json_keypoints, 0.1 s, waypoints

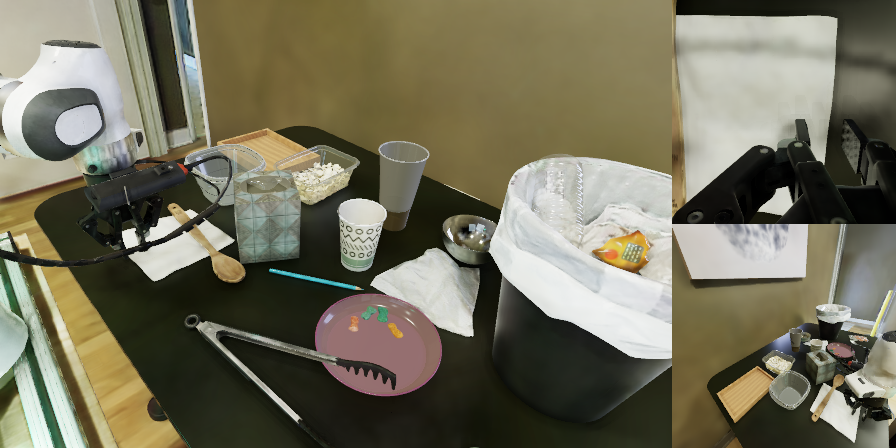R 242 187 28, 1 0 -100, -99 -11 -1, 31. Camera 119 -484 504, 56 61 -57, 76 -65 5
{"arm": {"points": [240.1, 187.8, 148.1, 266.9, 190.1, 28.4, 216.2, 184.4, 27.8]}}

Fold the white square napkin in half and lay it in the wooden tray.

{"arm": {"points": [239.6, 188.8, 134.5, 265.5, 192.0, 14.6, 214.3, 187.1, 14.5]}}
